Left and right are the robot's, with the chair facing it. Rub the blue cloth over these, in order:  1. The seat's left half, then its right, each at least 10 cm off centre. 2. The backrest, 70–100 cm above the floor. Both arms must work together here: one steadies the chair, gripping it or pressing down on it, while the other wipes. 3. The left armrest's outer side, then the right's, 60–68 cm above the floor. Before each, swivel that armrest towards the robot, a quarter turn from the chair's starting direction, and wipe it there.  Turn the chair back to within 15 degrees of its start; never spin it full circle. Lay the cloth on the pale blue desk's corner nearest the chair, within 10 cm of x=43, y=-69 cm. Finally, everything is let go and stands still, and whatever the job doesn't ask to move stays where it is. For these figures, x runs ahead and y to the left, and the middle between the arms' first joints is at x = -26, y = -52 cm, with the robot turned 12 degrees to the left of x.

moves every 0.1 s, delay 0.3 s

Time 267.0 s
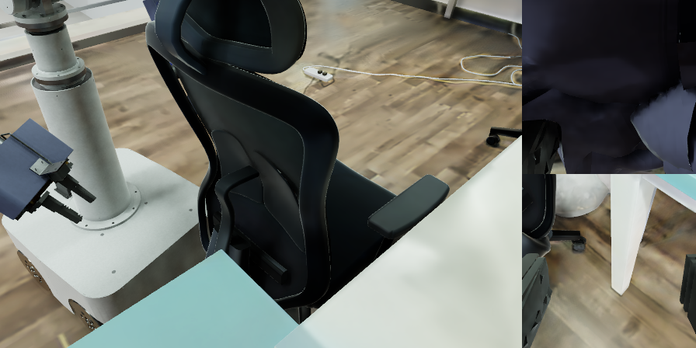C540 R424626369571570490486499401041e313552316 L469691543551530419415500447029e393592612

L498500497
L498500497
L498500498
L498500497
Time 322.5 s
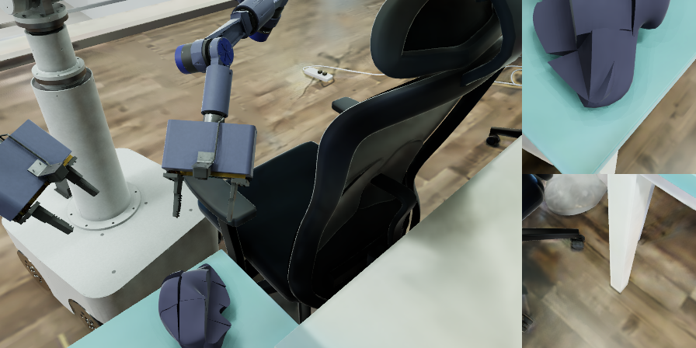C540 R423626368570571489486499401081e314549316 L474624367492564424401501511082e505581506

L501496503
L500497503
L500497502
L501497502
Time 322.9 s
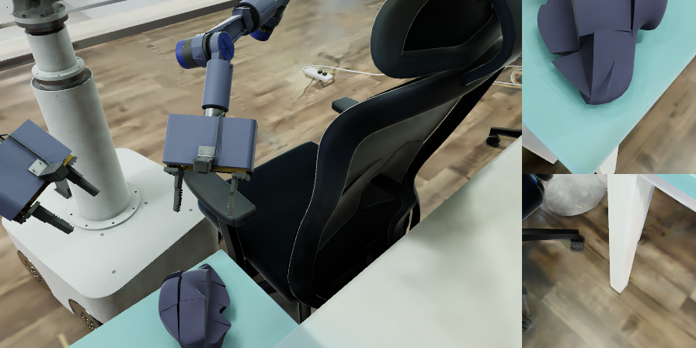C540 R423626368570571489486499401081e314549316 L475623368492564424401501511082e506581507

L501497502
L500497502
L500497502
L501498502
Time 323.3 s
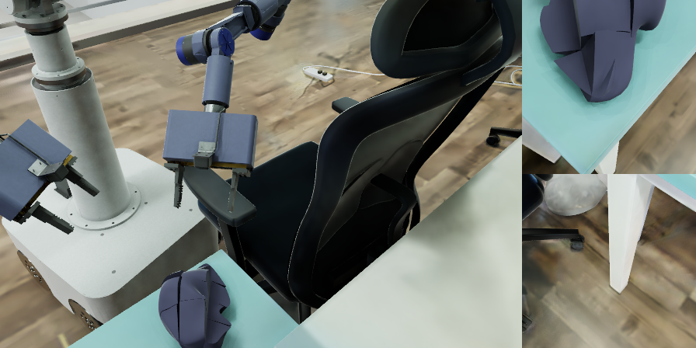C540 R423626368570571489486499401081e315549316 L475622369492564424401501511082e507581508

Re504495498 L501498502
Re504495498 L500497502
L500497502
L500498502
